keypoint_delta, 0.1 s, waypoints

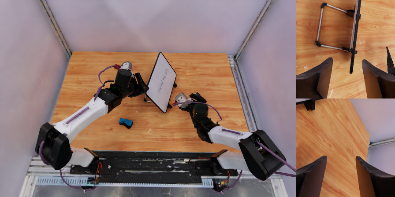R 243 830 505, -12 21 97, 54 -80 25, 51. L -28 749 507, 44 52 73, 83 -54 -12, 51. Camera 956, 0 86 51, 100 0 0

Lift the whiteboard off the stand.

R500499500501495501496503498 L502492503498496501507493501
